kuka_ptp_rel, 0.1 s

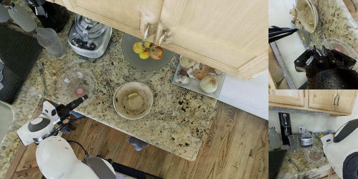R joints 43 29 19 -119 -79 104 72, 446 370 133, 76 -46 -46, -23 46 -86, 34. Camera 338 79 1317, 19 5 -98, 30 -95 1

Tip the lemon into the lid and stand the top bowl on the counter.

PTP_REL {A1 -2.37, A2 -0.35, A3 -0.05, A4 1.06, A5 3.18, A6 1.55, A7 -2.26}
GRIP(34.1)
